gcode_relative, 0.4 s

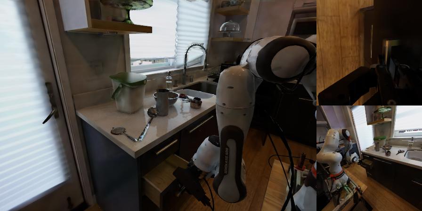R 441 183 -224, 34 6 -94, 94 -1 34, 14. Camera 173 661 417, 62 -69 -36, -74 -67 1

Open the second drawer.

G91 G1 X-62.1 Y0.5 Z-0.1 A-1.1 B2.8 C-0.3 S0.0
